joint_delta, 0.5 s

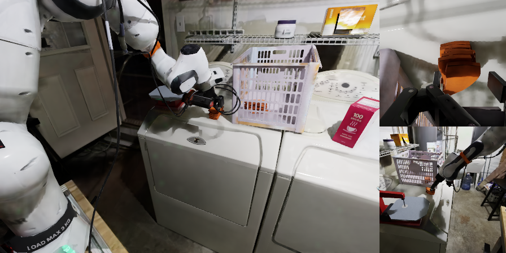R joints 5 24 -2 -118 24 173 -25, 715 15 52, 51 7 -86, -12 99 1, 64. Camera 44 -455 449, 62 58 -52, 67 -75 -4

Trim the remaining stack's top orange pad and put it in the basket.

R496514504513501503496501
